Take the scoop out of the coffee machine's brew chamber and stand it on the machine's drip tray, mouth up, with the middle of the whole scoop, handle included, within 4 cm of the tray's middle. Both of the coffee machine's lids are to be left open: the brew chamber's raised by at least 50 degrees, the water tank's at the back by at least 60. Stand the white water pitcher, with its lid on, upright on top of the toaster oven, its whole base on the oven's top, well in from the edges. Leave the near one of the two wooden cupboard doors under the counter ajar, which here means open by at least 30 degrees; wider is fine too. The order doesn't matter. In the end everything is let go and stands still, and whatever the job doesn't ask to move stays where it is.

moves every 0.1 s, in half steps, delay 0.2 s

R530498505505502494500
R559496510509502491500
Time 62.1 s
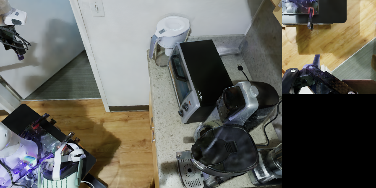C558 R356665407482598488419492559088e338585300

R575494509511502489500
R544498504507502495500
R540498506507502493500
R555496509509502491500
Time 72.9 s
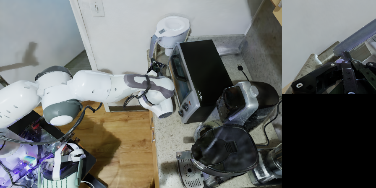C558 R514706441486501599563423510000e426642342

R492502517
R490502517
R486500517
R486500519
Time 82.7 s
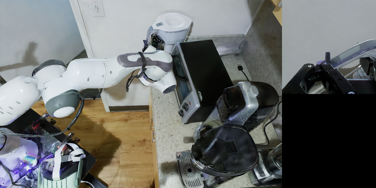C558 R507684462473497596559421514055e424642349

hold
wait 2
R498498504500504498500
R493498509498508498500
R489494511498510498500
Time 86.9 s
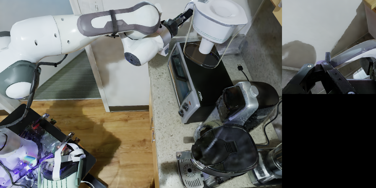C558 R550629436570500572543420458055e405609347

R530516483498514498500
R515524491498506496500
R506526497
R500518502
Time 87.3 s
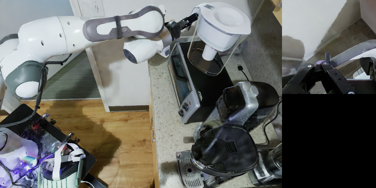C558 R556633432578500563538420453055e407613350

R500514500
R502510496
R502510496
R502514496
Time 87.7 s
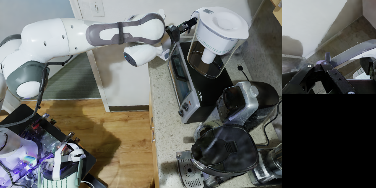C558 R556636433578499563537420453055e407614350

R502518496
R502524496
R503528494
R503528494
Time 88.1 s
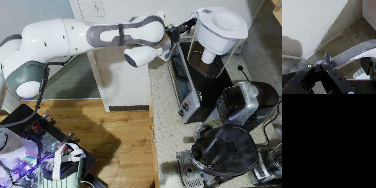C558 R556637433577498563536420453055e407614350

R503528494
R503526494
R503526494
R503526494
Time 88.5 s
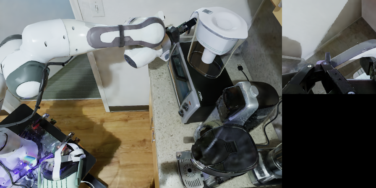C558 R556637433577497563536420452056e407614350

R503526494
R503526494
R503526494
R503526494
R503526494
R503526494
R503526494
R503526494
R503532494497502506505
R500536496499506508505
R500538498501506510509
R500520502503506506505
R500516500501506506509
R498520502501506506505
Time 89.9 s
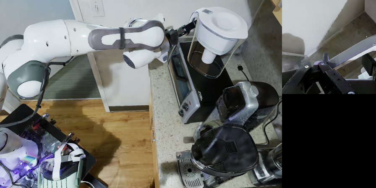C558 R555641433580500560537422450066e407614351

R486516495
R476512482
R464508472
R464508474
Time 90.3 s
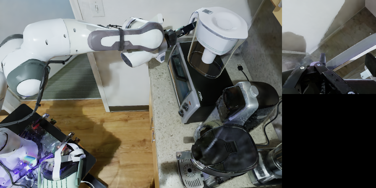C558 R553643432581501559538423449071e406612351

R477508486
R483510490
R483510490
R481508488
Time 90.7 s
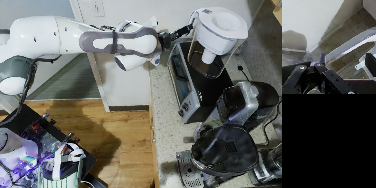C558 R548643428581501559538423449071e401606347

R483506488
R487508491
R487510491
R485508491
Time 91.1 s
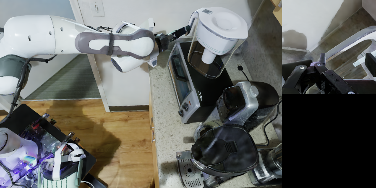C558 R545643425581501559538423449071e398603346

R487508493
R492508497
R498508500
R498508500
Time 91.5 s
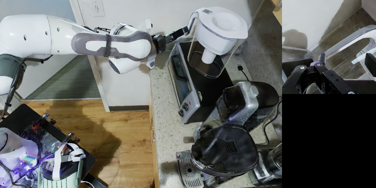C558 R543643424581501559538423449071e397601345

R498508500
R498506500
hold
hold
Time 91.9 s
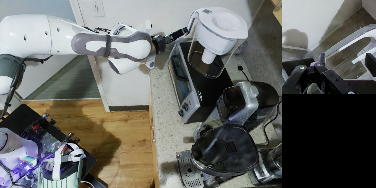C558 R543643424581501559538423449071e396601344

R489494491484496500500
R475486484470492501500
R468474479465490505500
R466478481465488505500
R472488481464488503500
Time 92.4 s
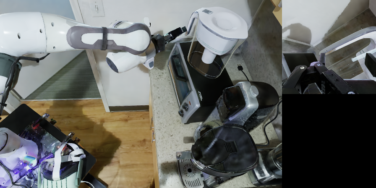C558 R538640421578514561541414468071e393598343

R472484479464488503500
R470482479464490503500
R468484477463490505500
R470488473465490505500
